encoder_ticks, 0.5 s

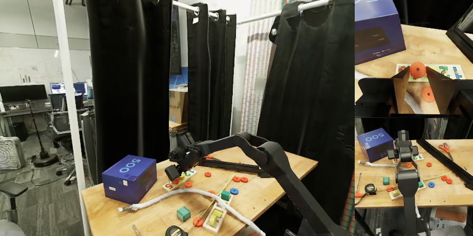R joints -4 136 106 -17 -5 -5, 618 -24 69, 69 5 -72, 6 -100 0, 33. Camera 51 474 541, 71 -65 -25, -68 -73 -3
2006,3593,3258,1859,1988,1988,33

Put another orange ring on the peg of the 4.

2006,3598,3251,1867,1987,1981,26
